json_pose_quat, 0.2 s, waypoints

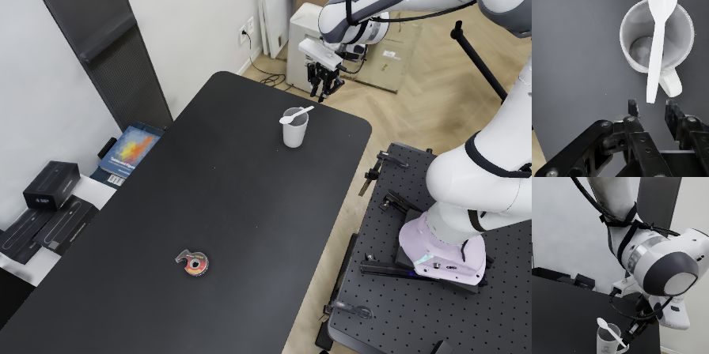R 439 -319 173, 9 30 -95, 92 -40 -4, 31. Camera 281 455 944, 21 -47 -86, -91 -41 0
{"arm": {"position": [0.439, -0.319, 0.173], "rotation": [0.105, -0.827, -0.539, -0.122], "gripper": 0.031}}

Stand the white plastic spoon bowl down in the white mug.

{"arm": {"position": [0.441, -0.319, 0.165], "rotation": [0.107, -0.835, -0.520, -0.148], "gripper": 0.030}}
